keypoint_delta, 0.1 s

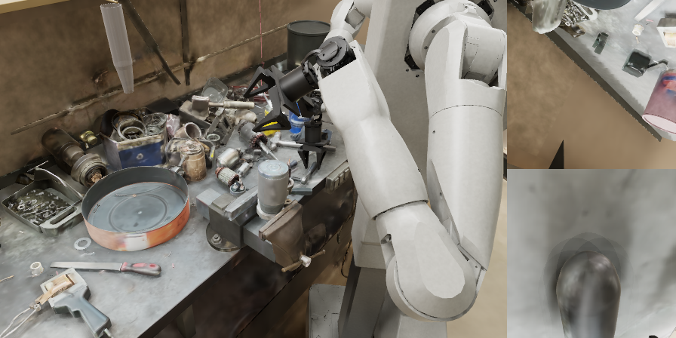R 210 805 1129, 3 95 -32, 88 -18 -44, 42. L 0 403 771, -79 61 12, 21 44 -87, 89. Camera 833, 0 59 81, 100 0 0

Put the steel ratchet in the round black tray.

R500510499501498496494500500
